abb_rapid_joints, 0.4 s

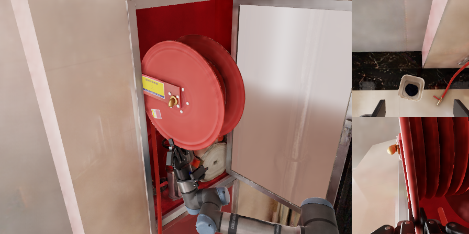R joints -57 -83 -95 -113 -80 -197, 542 -158 1447, 39 4 92, 24 -97 -6, 11. L joints -45 -52 -112 -87 71 43, 366 344 1039, 45 -1 -89, -2 -100 0, 87. Camera -286 477 2069, 70 -56 -44, -64 -77 -4
T_ROB_R: MoveAbsJ [-57.4,-83.1,-94.7,-113.2,-80.0,-196.8], vmax, fine, tool0;
T_ROB_R: g_MoveTo 10.9;
T_ROB_L: MoveAbsJ [-44.9,-52.3,-111.5,-86.7,71.0,42.6], vmax, fine, tool0;
T_ROB_L: g_MoveTo 87.4;

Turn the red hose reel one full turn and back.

T_ROB_R: MoveAbsJ [-49.4,-67.5,-105.3,-119.4,-75.9,-203.6], vmax, fine, tool0;
T_ROB_R: g_MoveTo 25.0;
